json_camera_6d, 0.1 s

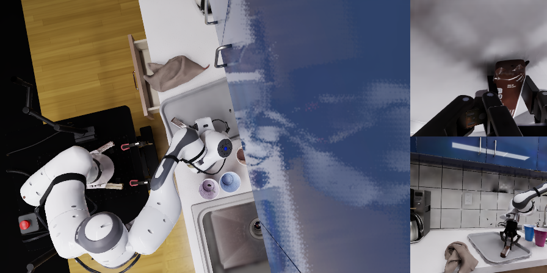R -75 -29 1157, -42 -21 88, -55 84 -7, 29. Camera 1362, 0 -6 -100
{"arm": {"position": [-0.075, -0.029, 1.157], "rotation": [0.724, 0.510, 0.465, -0.546, 0.835, -0.066], "gripper": 0.029}}

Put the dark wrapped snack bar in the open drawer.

{"arm": {"position": [-0.077, -0.031, 1.158], "rotation": [0.718, 0.513, 0.470, -0.555, 0.830, -0.058], "gripper": 0.000}}
